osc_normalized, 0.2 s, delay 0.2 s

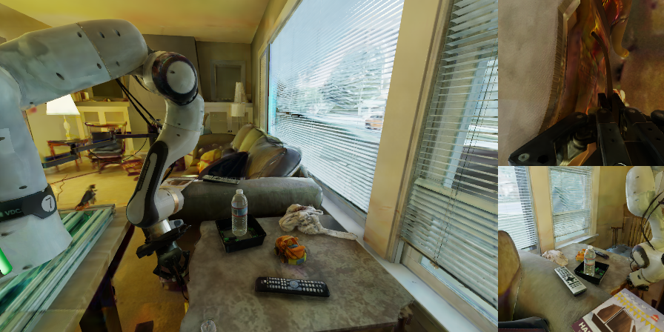R 284 125 -63, 36 -41 -84, -93 -15 -32, 9. Camera 362 -472 520, 24 93 -28, 97 -25 2

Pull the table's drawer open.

[-0.136, 0.019, 0.004, 0.062, 0.160, 0.000, 0.99]
